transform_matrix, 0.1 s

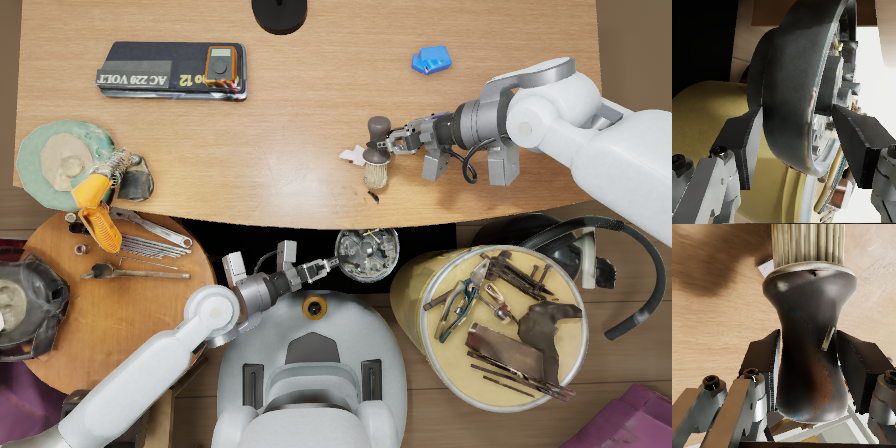R 506 -134 248, 13 61 -78, -53 71 47, 37. L 278 -67 110, 31 -83 -47, 16 -44 89, 47. Camera 306 -21 871, 7 -5 -100, -1 -100 5
right matrix: -0.838 -0.528 0.134 0.506 -0.350 0.710 0.612 -0.134 -0.418 0.466 -0.780 0.248; gripper: 0.037
left matrix: 0.939 0.159 0.306 0.278 0.344 -0.437 -0.831 -0.067 0.002 0.885 -0.465 0.110; gripper: 0.047

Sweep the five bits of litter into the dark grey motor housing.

right matrix: -0.838 -0.528 0.136 0.506 -0.347 0.709 0.614 -0.133 -0.421 0.468 -0.777 0.246; gripper: 0.000
left matrix: 0.938 0.160 0.306 0.278 0.345 -0.438 -0.830 -0.069 0.001 0.884 -0.467 0.109; gripper: 0.003
